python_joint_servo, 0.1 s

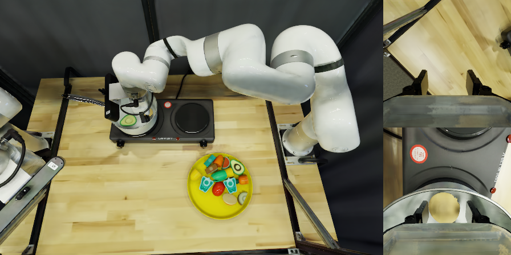R joints -11 36 -96 0 60 -17, 113 75 112, 0 0 -100, -100 -10 0, 61. L joints -37 -40 -39 0 79 0, -171 308 285, 0 0 -100, 80 -60 0, 59. Camera -299 -82 886, 40 -2 -91, -4 -100 1
right.servo_j([-0.185, 0.635, -1.678, 0.007, 1.043, -0.290])
right.gripper.move(0.061)
left.servo_j([-0.646, -0.699, -0.683, 0.004, 1.377, 0.000])
left.gripper.move(0.059)

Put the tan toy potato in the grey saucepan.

right.gripper.move(0.062)
left.gripper.move(0.060)
